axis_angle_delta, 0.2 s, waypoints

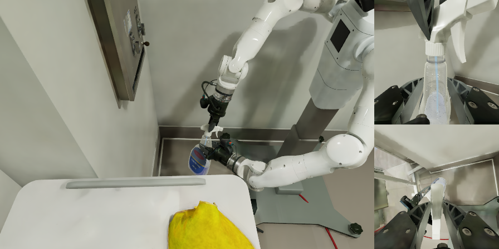R 513 145 -205, 24 30 -92, -11 -94 -33, 19. L 541 168 -289, 68 -69 -25, -73 -59 -35, 40. Camera 598 825 651, 2 -63 -77, -100 -4 0

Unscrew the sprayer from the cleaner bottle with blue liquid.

right position: -0.3 -0.2 1.0; rotation: 0.91 0.41 0.11 0.3; gripper: 0.0
left position: -0.1 0.1 -0.3; rotation: 0.54 0.73 0.41 0.5; gripper: 0.0
